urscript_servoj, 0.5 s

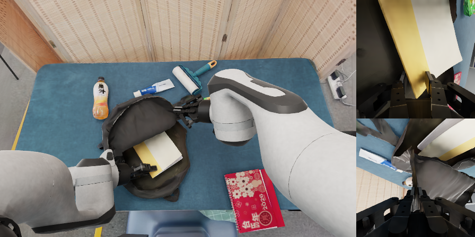R joints -11 9 28 -133 90 143 6, 536 11 202, 29 77 -57, -93 37 3, 5. L joints 5 10 -7 -160 -102 136 32, 347 123 42, 24 -70 -67, 22 -63 74, 31. Camera 220 -11 863, 39 3 -92, 3 -100 -2
servoj([-0.1957, 0.1566, 0.4891, -2.3292, 1.5744, 2.4881, 0.1065]) # right
rq_move(241) # right
servoj([0.0881, 0.1778, -0.1206, -2.7862, -1.7723, 2.3765, 0.5536]) # left
rq_move(162) # left

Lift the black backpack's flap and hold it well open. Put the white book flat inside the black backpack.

servoj([-0.1975, 0.1538, 0.4890, -2.3303, 1.5798, 2.4887, 0.1069]) # right
rq_move(254) # right
servoj([0.0646, 0.1825, -0.1209, -2.7907, -1.8061, 2.4293, 0.5191]) # left
rq_move(135) # left
